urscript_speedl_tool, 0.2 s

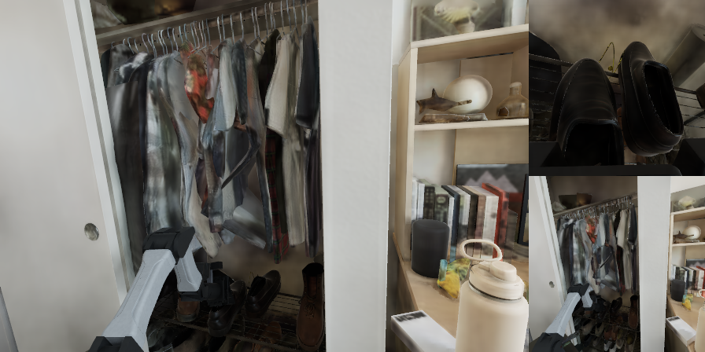R -181 660 897, 43 52 74, 90 -30 -31, 37. Camera 492, -1 18 98, 100 6 0

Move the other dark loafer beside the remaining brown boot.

speedl(in_tool([-0.005, 0.001, 0.001, 0.00, -0.01, 0.01]), a=5)
rq_move(128)
